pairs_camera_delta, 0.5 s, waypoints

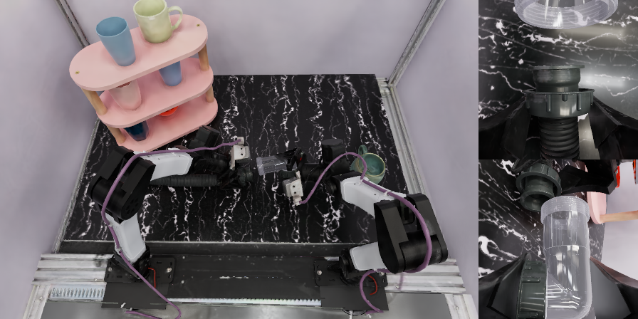R 126 21 964, -89 -1 46, -23 -86 -45, 64. L 5 57 1027, 84 26 48, 6 83 -56, 64. Camera 953, -3 -50 -87

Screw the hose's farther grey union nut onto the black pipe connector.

R: position x=+0 y=-1 z=-1 rotation rx=+0.5 ry=+0.3 rz=-0.2 grip=-41 | L: position x=+24 y=-24 z=-44 rotation rx=-27.8 ry=+9.7 rz=-2.7 grip=-41
